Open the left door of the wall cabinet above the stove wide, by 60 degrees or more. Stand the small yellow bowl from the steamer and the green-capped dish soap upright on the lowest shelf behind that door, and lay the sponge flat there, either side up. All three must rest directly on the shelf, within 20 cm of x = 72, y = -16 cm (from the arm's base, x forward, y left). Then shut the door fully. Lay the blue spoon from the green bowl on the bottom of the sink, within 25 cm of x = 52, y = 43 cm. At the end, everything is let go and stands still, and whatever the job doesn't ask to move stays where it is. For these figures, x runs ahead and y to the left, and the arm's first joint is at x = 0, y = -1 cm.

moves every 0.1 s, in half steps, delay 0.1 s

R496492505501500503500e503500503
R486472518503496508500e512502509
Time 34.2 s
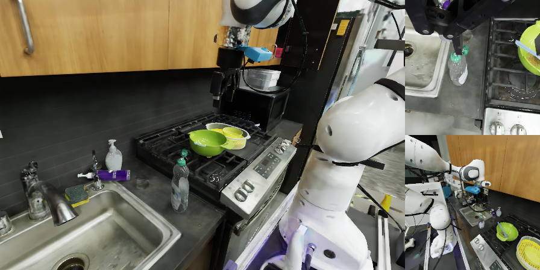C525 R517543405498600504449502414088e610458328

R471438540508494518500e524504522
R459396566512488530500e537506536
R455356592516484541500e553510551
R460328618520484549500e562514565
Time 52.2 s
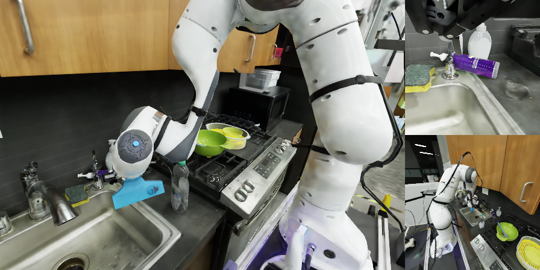C525 R438614394467573560414503449088e527473375

R469546449486500509500e470538516
R474532468489500506500e480528513
R480518486494500504500e487518510
R484510498
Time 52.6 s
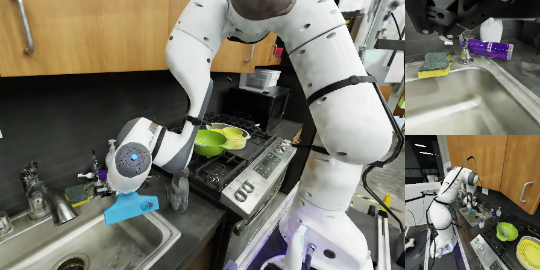C525 R435620385463575555414496448088e524478377

R486506503
R488504504
R488504502
R491504501
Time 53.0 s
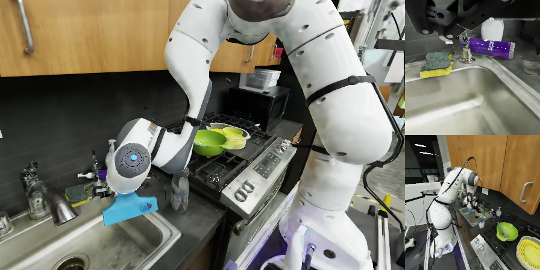C525 R434621385463575554414495449088e523479377

R494504500
R496504500
hold
hold
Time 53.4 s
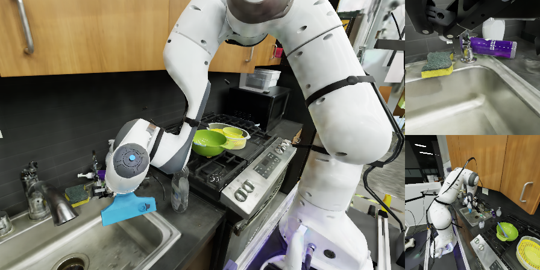C525 R433621385463575554414494449088e523479377

hold
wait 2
R476512506507494505500
R449528510515488510500
R437538512518486514500
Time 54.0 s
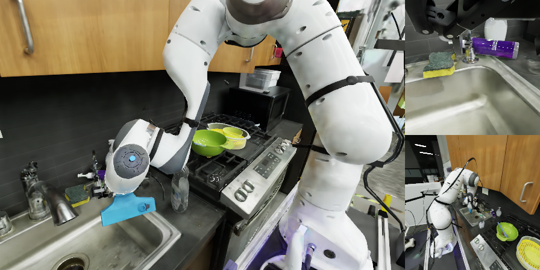C525 R431621385460574554416494446088e522481378

R427550516521486517500
R418556517525486518500
R419550515525488518500
R412550515527488519500e446590494
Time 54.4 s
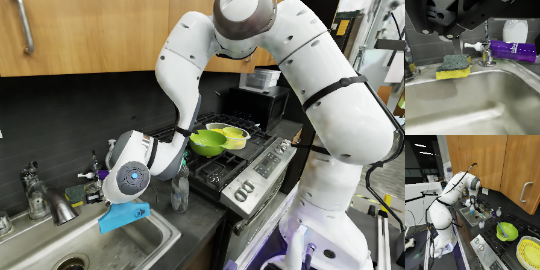C525 R422627387450567555422493438088e516489379

R409548518526486521500e450596495
R414546518524486520500
R414548522524486520500
R411548523526486521500
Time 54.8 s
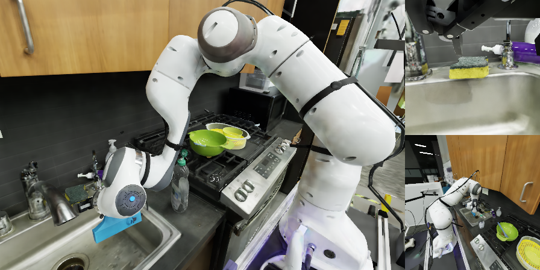C525 R410634390440556557428494430088e510501380

R415542520524486520500e466600493
R414542526521490517500e473602498
R413542535516494515500
R417538541513496511500
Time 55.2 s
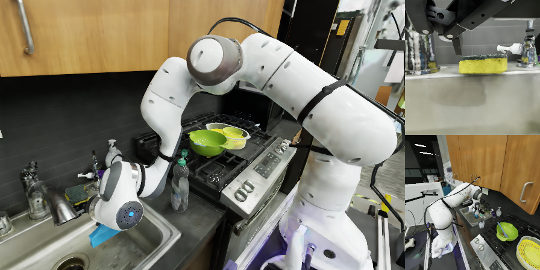C525 R399640394431545557434495425088e506513381

R433530538510498506500
R450526530507498503500
R464518516
R474512507
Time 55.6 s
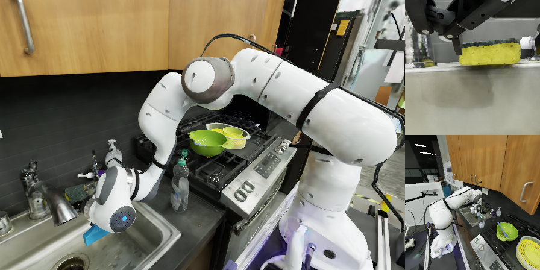C525 R391644400429540558435495424088e505523382

R480508501
R486506497
R489504496
R491504494
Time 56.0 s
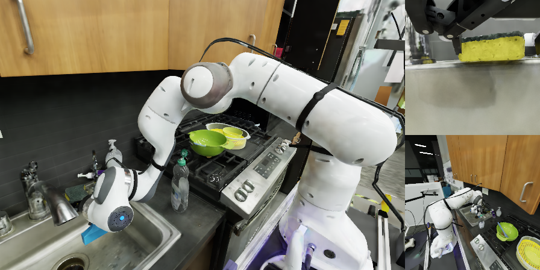C525 R389645401429540558435494425088e505526382

R491502494
R492502493
R494502493
R495500496
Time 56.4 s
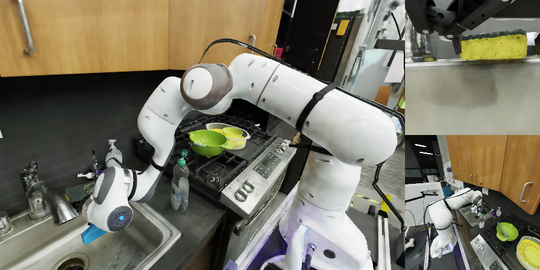C525 R388646401429540558435496424088e505527381

R497500497503500499460
R500500500500502500460
R501500503500502500460
R503500503500502500460
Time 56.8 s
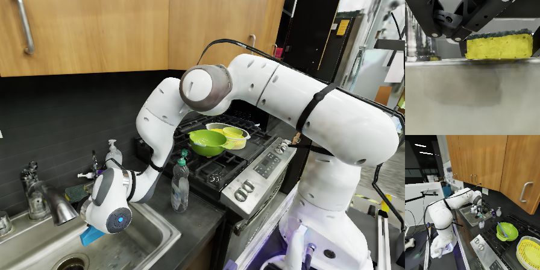C525 R388646400428539558436497423071e504527380

R505500504498502499460
R503502503498502499460
R504500501498502499460
R504500501498502499460
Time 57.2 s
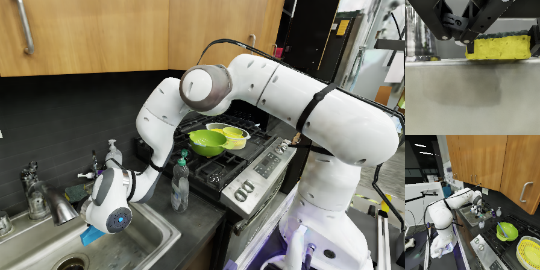C525 R388646400428539558436497423061e504527380

hold
hold
hold
hold
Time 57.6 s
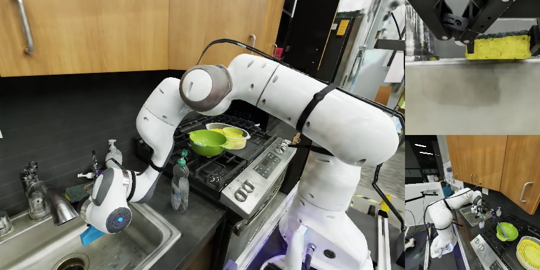C525 R388646400429540558436496424061e504527380

R531470480
R563442460
R587440448501498492490
R604442444501496487490
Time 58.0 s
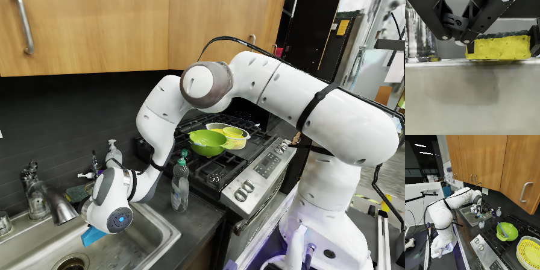C525 R390645398429541557436497423061e504524380

R594450458503496488490e528402517
R597454467505492476490e533402520
R597458472505488465490
R602450476506484457490
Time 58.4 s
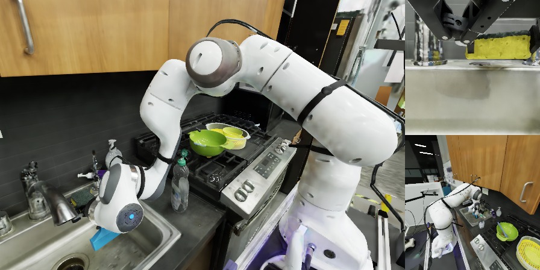C525 R402641390432549555438502421061e507512381

R604440476503480454490
R586440482503482465490
R589422492501478464490
R595410499501476460490
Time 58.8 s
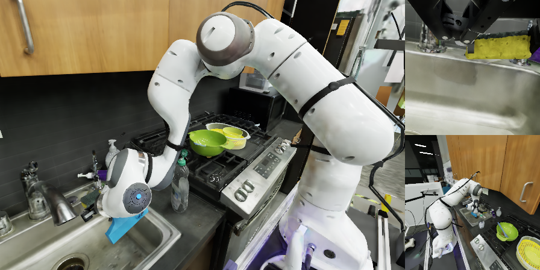C525 R413637387439562550446514417060e512499382

R600390507499472454490
R602372514499468452490
R604360513499466454490
R610358511501464455490
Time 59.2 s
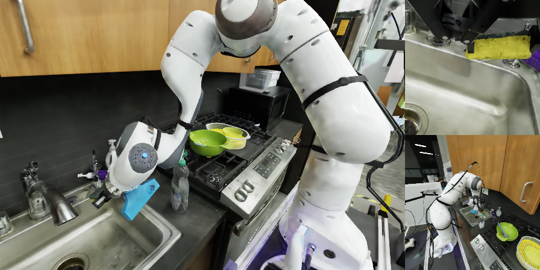C525 R424625387450577539462521410060e521485383

R588396505504474469490
R568434503507484483490
R549474500506492490490
R539498500506496491490
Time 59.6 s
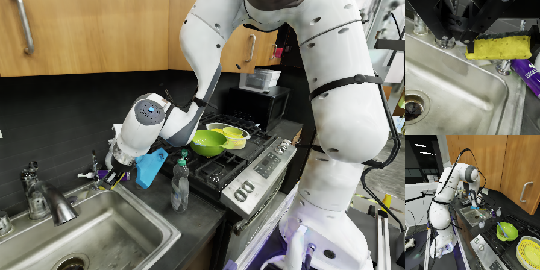C525 R432609388456584532476524406060e532471379

R529504503505496493490
R524502505504496495490
R519498507
R512494509
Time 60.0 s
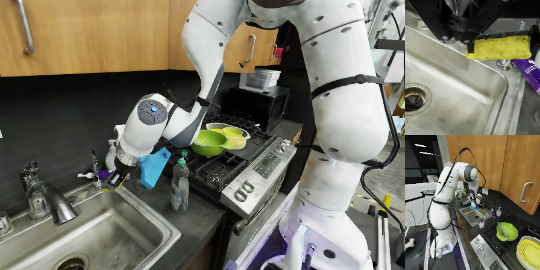C525 R435610387458585532478525406060e533470378

R506492507
R502494505
R499496502
hold
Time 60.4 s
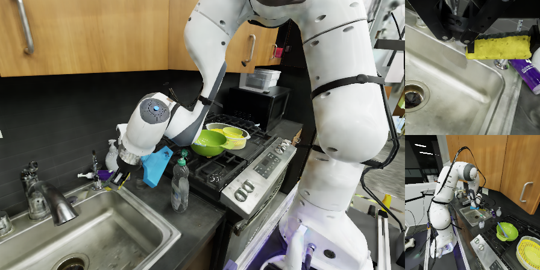C525 R436609388458585533479526406060e534469378

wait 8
R506496522504502500490e504498500
R529480578514506497490e522484498
R571454663527512491490e550464494
R630414753541520484490e584442484
